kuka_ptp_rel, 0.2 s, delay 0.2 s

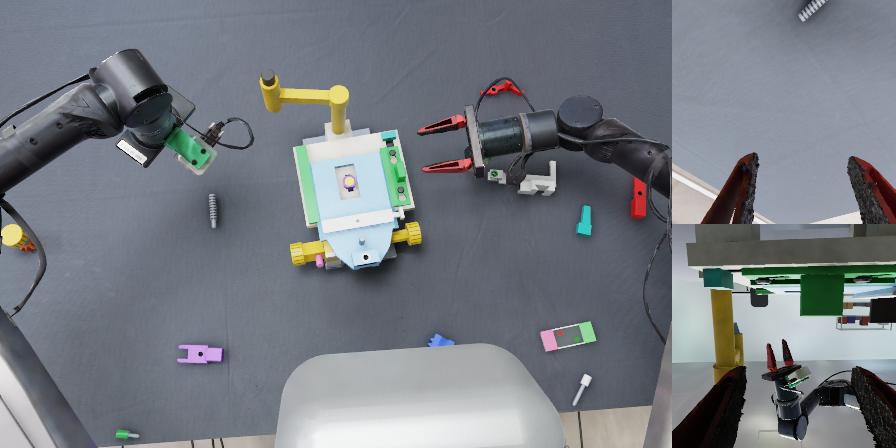R joints 19 143 -111 74 -54 76, 514 -138 159, 1 97 -25, -100 1 2, 55. L joints -43 145 -88 12 90 73, 543 267 229, 18 13 -98, -74 67 -5, 51. Camera 169 47 1035, 26 -3 -97, -10 -99 0

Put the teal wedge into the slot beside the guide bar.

R: PTP_REL {A1 -0.40, A2 -2.10, A3 3.75, A4 2.40, A5 7.66, A6 1.43}
R: GRIP(55.8)
L: GRIP(49.8)
